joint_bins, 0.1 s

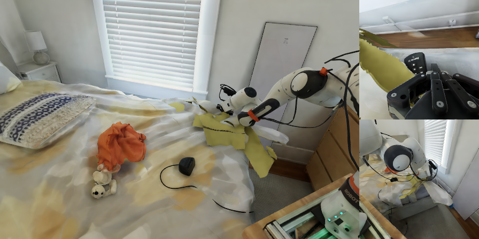R joints -24 82 17 -63 -61 180 -108, 836 -90 18, 64 1 -77, -48 -78 -41, 0. Camera -68 646 712, 75 -35 -56, -40 -91 4

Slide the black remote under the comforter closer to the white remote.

117 132 150 128 134 111 103 0
